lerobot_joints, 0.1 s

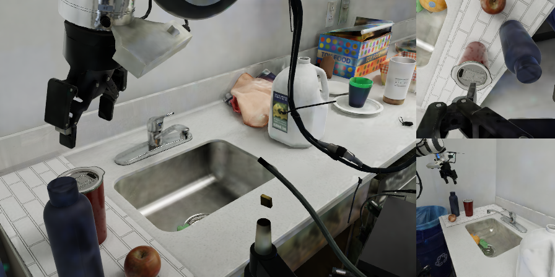R joints 17 12 25 -99 -14 122 32, 540 414 298, 25 6 -97, -26 97 0, 88. Camera 116 714 550, 50 -72 -47, -82 -57 0
{"j1.pos": 16.5, "j2.pos": 12.3, "j3.pos": 25.0, "j4.pos": -98.5, "j5.pos": -14.0, "j6.pos": 122.5, "j7.pos": 31.8, "grip.pos": 100}

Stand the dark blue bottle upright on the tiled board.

{"done": true}
